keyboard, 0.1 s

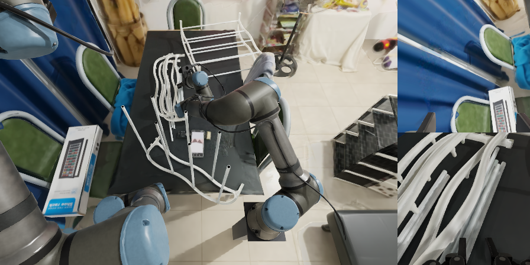R -103 934 932, -36 70 61, 86 0 50, 24. L -405 230 465, -53 65 54, 78 62 1, 88. Camera 972, 0 86 52, 100 0 0

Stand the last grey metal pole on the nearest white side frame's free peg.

R> f1
